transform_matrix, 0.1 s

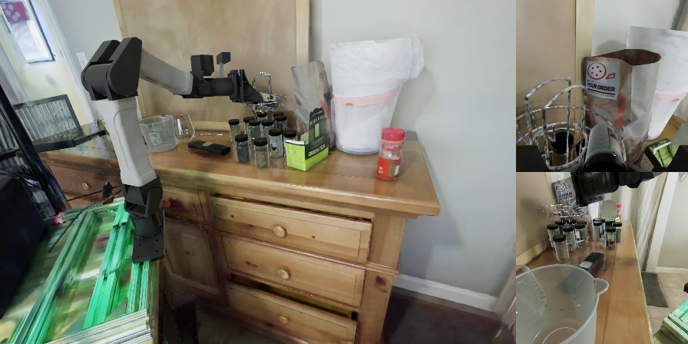R 409 252 186, 99 2 -10, 4 -99 14, 42. Camera 138 -588 360, 25 85 -46, 94 -33 -9
matrix: 0.101 0.035 0.994 0.409 0.138 -0.990 0.021 0.252 0.985 0.135 -0.105 0.186; gripper: 0.042

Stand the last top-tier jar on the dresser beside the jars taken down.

matrix: 0.099 0.027 0.995 0.407 0.135 -0.991 0.014 0.250 0.986 0.133 -0.102 0.195; gripper: 0.028
